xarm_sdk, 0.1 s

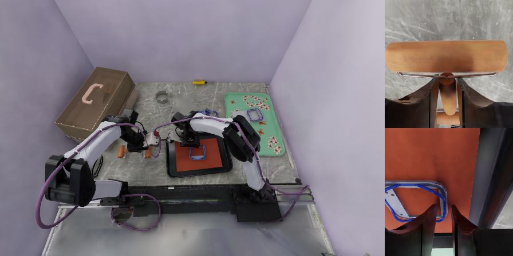R 263 -38 24, 0 1 -100, 100 3 0, 22. L 215 238 93, 0 -36 -93, -100 -3 1, 23. Camera -120 9 862, 50 -3 -86, -2 -100 2
right.set_servo_cartesian([262.9, -38.0, 24.0, -179.8, -0.8, 91.5])
right.set_gripper_position(204)
left.set_servo_cartesian([215.4, 237.7, 92.8, 179.3, -20.9, -87.8])
left.set_gripper_position(211)

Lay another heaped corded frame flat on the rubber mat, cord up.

right.set_servo_cartesian([263.1, -38.1, 27.8, -179.4, -0.6, 91.5])
right.set_gripper_position(208)
left.set_servo_cartesian([215.5, 237.6, 92.9, 179.3, -21.0, -87.8])
left.set_gripper_position(0)
